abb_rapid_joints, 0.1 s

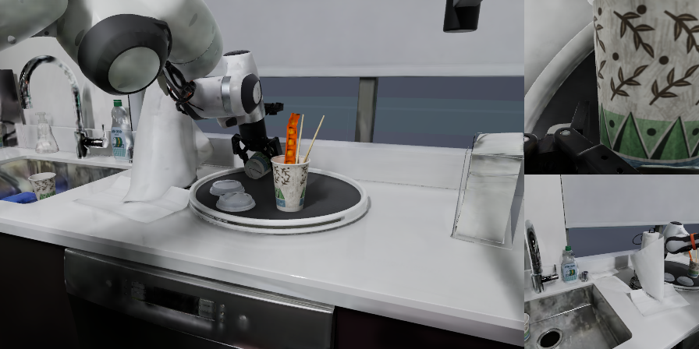R joints -33 64 43 -67 -49 136 -165, 844 -75 47, 36 0 -93, 1 -100 0, 82. Camera -49 -541 310, 86 44 -27, 46 -89 0
MoveAbsJ [-32.5,63.8,43.5,-66.6,-49.3,136.4,-165.2], vmax, fine, tool0;
g_MoveTo 82.5;

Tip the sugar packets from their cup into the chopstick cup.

MoveAbsJ [-32.1,64.4,43.6,-65.5,-50.2,136.3,-163.5], vmax, fine, tool0;
g_MoveTo 58.1;
